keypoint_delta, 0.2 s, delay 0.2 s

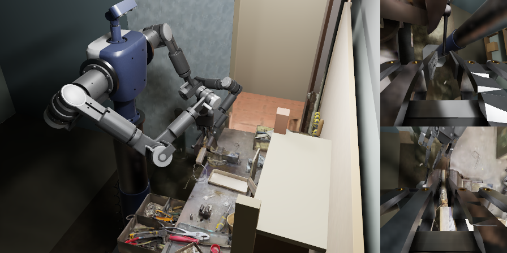R 80 1021 1418, 10 93 37, 96 1 -27, 10. L 56 1125 1516, -57 78 -26, -80 -44 41, 24. Camera 1161, 0 56 83, 100 0 0

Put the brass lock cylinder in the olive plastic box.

R501470501510500499491500504 L500500500496498502503502498
